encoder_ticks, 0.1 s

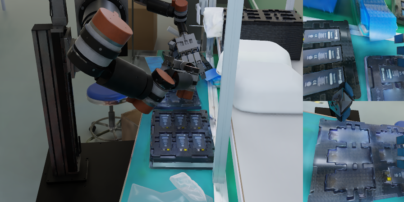R joints 141 -112 0 26 -28 34 -91, 337 79 66, -33 -20 -92, -53 -77 36, 137, tips -101 -34 150, -160 -196 130, -132 -216 127, -103 -233 125. L joints -138 -49 -27 78 46 55 106, 472 307 48, 27 22 -94, 50 -86 -6, 139, tips -106 38 147, -154 201 130, -125 218 128, -91 228 130. Torso joints 510. Base. Camera 114 -1582 872, 8 88 -47, 100 -9 0
3657,769,2051,2348,1733,2432,1007,137,-101,-34,150,-160,-196,130,-132,-216,127,-103,-233,125,478,1490,1743,2934,2570,2670,3258,139,-106,38,147,-154,201,130,-125,218,128,-91,228,130,510,0,0,2048

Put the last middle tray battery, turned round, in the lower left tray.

3663,776,2050,2364,1725,2420,1019,139,-101,-34,149,-160,-195,131,-132,-215,127,-102,-232,126,472,1492,1746,2938,2569,2672,3248,142,-106,38,146,-154,200,130,-124,218,129,-91,228,130,510,0,0,2048
